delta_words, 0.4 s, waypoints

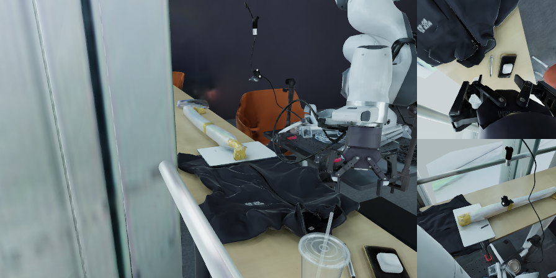R 354 381 645, -5 96 -26, 98 0 -20, 89. Camera 534, 0 35 94, 100 0 0

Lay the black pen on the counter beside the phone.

done
